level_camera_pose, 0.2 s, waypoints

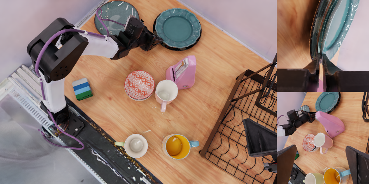R 268 405 23, 0 30 95, 80 58 -18, 86. L 90 715 427, 64 54 56, 40 -84 36, 4. Camera 763, 0 97 25, 100 0 0
R567601256500530595580558482086 L523679357564554556540416536004

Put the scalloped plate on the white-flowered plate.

L519674354564552556539415534000
